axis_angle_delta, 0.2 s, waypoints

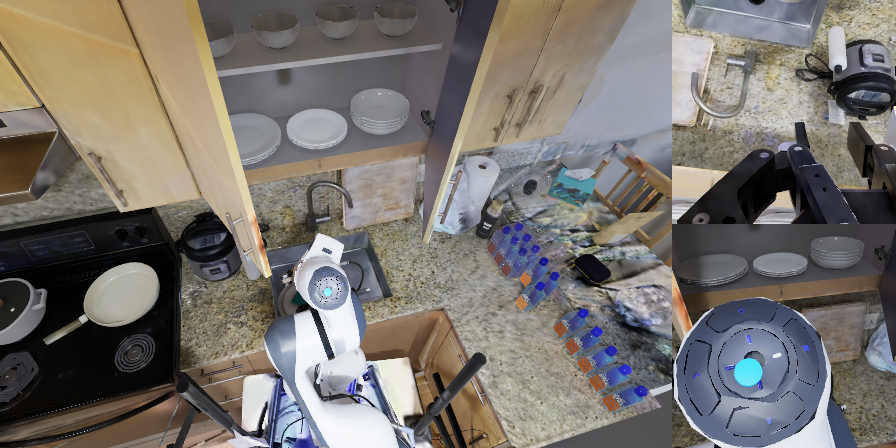R 165 25 810, 64 10 -76, -25 97 -8, 34. Camera -342 21 1596, 63 -10 -77, -16 -99 0

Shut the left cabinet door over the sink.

position: -0.1 7.6 4.4; rotation: 0.32 -0.92 -0.23 15.8; gripper: 3.3
